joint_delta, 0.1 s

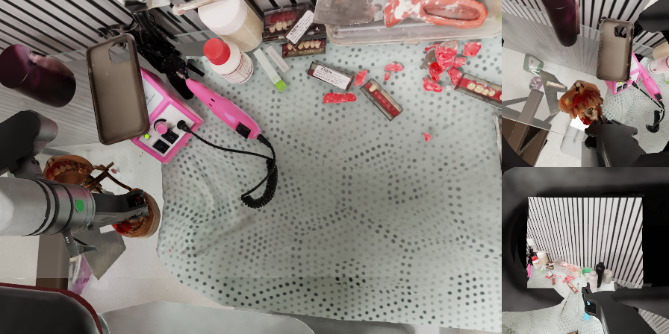R joints -22 99 -27 -99 -87 -101 118, 241 -426 234, 76 29 -58, 37 -93 1, 66. L joints -44 -76 155 128 128 77 -300, 162 193 49, 0 0 -100, 38 -93 0, 6. Camera 158 -200 727, 9 32 -94, 4 -95 -32

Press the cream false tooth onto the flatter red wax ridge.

L506496506491507493505497
